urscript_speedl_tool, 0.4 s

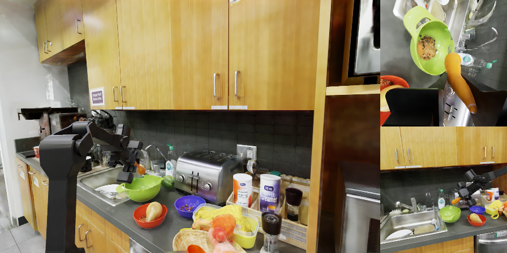R -252 279 819, 12 63 77, 15 -78 61, 16. Camera 491, 0 12 99, 100 2 0

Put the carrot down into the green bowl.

speedl(in_tool([0.007, -0.064, 0.060, 0.00, 0.00, 0.00]), a=5)
rq_move(228)
